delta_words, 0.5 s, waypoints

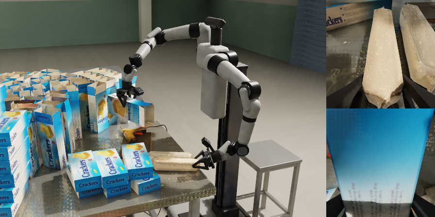R -195 634 1808, 0 100 0, -65 0 -76, 56. L 153 836 1505, -93 36 3, 4 0 100, 48. Camera 871, 0 34 94, 100 0 0

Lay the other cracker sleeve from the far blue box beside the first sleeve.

R right 0 close 6 L left 1 down 9 tipaway 0 open 14
